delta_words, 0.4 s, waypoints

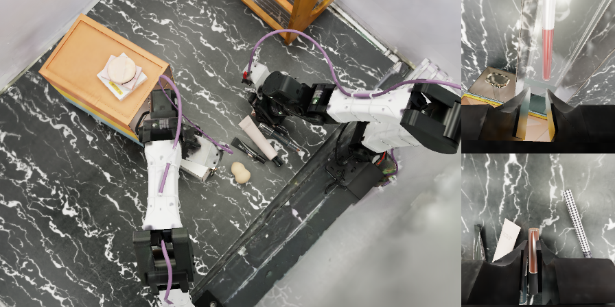R 74 1243 362, -60 77 23, 54 18 82, 13. L -145 1192 289, 11 98 15, -30 18 -94, 22. Camera 1264, 0 98 20, 100 0 0

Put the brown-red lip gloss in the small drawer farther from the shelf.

R left 4 up 56 near 1 tipaway 1 close 13 L right 6 up 55 near 35 tipnear 2 close 1
